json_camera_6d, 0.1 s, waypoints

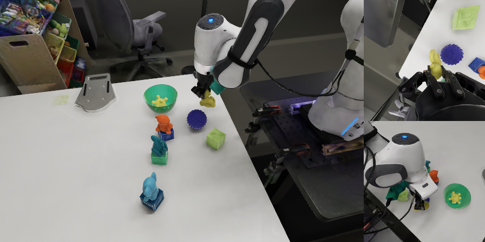R 94 -111 890, 5 46 89, -71 64 -29, 35. Camera 726, 0 -67 -74
{"arm": {"position": [0.094, -0.111, 0.890], "rotation": [0.705, 0.614, -0.356, -0.708, 0.645, -0.288], "gripper": 0.035}}

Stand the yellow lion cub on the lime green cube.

{"arm": {"position": [0.112, -0.087, 0.853], "rotation": [0.754, 0.569, -0.328, -0.656, 0.681, -0.326], "gripper": 0.000}}
